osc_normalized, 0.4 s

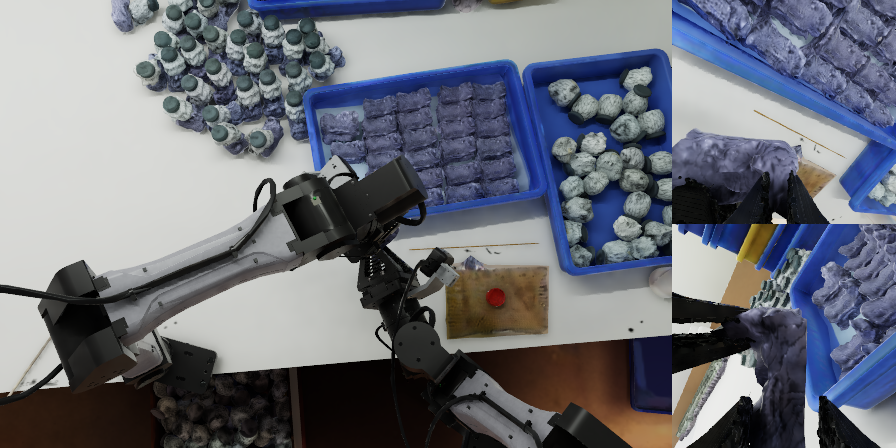R 248 13 131, 80 57 -19, 13 -47 -87, 34. L 282 11 167, 29 -29 -91, 78 -48 40, 9. Camera 97 30 952, 20 5 -98, 26 -97 0

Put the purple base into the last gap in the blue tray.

[-0.155, -0.101, 0.030, -0.006, 0.010, 0.007, 0.25, 0.159, 0.118, -0.065, 0.235, -0.020, -0.155, 1.00]
